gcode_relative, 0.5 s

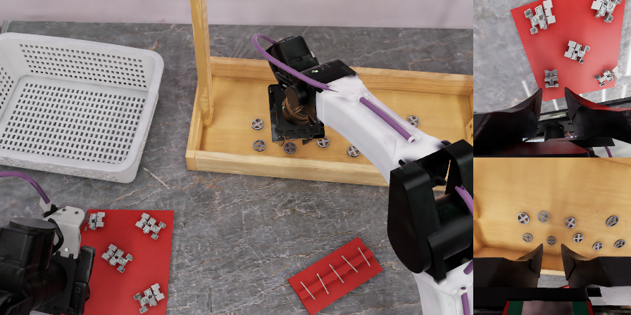R 453 -92 42, 39 3 -92, 11 -99 1, 40. L 158 273 41, 46 -8 -89, -17 -99 0, 48. Camera -23 -3 841, 47 2 -88, 3 -100 0

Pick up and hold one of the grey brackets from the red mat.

T1 G91 G1 X1.2 Y1.3 Z-13.1 A0.0 B0.0 C0.0 S39.7
T2 G91 G1 X-5.4 Y3.3 Z-13.4 A0.2 B0.7 C1.6 S48.3
